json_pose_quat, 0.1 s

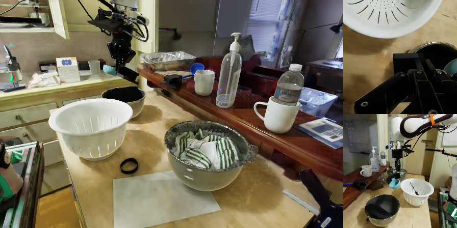R 427 161 278, -12 11 -99, -47 87 16, 10. Camera 282 -594 469, 40 80 -45, 90 -43 4
{"arm": {"position": [0.427, 0.161, 0.278], "rotation": [0.046, 0.246, -0.966, -0.069], "gripper": 0.010}}

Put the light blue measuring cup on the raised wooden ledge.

{"arm": {"position": [0.463, 0.195, 0.276], "rotation": [0.017, 0.176, -0.981, -0.076], "gripper": 0.000}}
